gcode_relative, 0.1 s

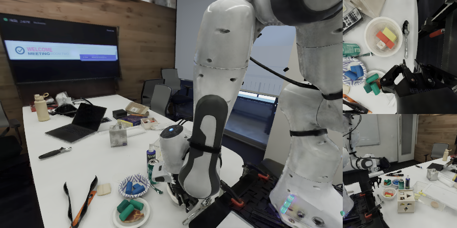R 284 217 102, 0 -23 -97, -100 1 0, 35. Camera -39 578 640, 71 -62 -33, -65 -76 2

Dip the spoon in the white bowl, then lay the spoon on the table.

M2
